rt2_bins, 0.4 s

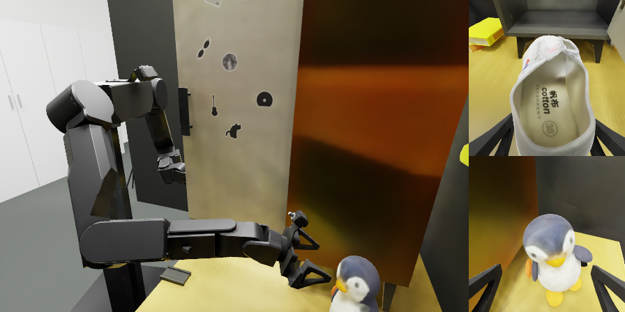R 746 -315 215, 95 8 -31, 8 -100 0, 99. L 419 69 175, 91 -9 -39, -10 -99 -1, 74. Base. Camera 616 -819 653, -13 93 -34, 99 14 0

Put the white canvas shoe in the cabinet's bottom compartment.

0 128 128 128 128 128 128 0 127 127 133 126 126 127 170 128 128 128
